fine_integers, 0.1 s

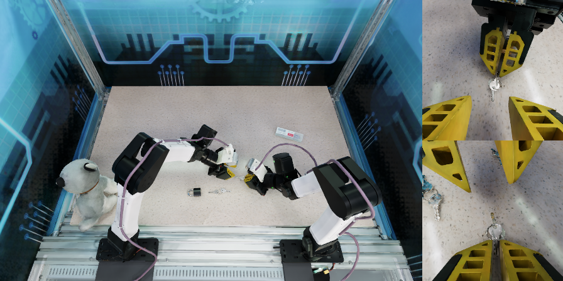R 263 -113 13, 34 71 -62, 89 -45 -2, 4. L 286 -54 45, -15 -79 -59, -99 17 3, 36. Camera -166 19 938, 55 1 -83, 1 -100 -1
26284,-11337,1255,-21031,-12876,-10072,392,28627,-5430,4478,14979,-17496,7340,3564

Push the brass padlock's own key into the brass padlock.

26422,-11173,3934,-20926,-12908,-10206,0,28454,-6108,4773,14165,-17806,7010,3568
